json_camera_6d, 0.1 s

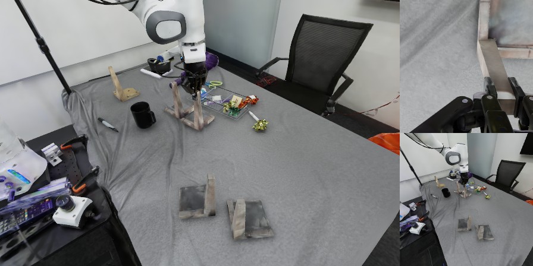R -13 -147 798, 6 72 69, 62 -57 54, 19. Camera 611, -6 -73 -68
{"arm": {"position": [-0.013, -0.147, 0.798], "rotation": [-0.781, -0.396, 0.483, 0.621, -0.572, 0.536], "gripper": 0.019}}

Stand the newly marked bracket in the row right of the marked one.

{"arm": {"position": [0.001, -0.145, 0.801], "rotation": [-0.763, -0.402, 0.507, 0.641, -0.575, 0.509], "gripper": 0.000}}
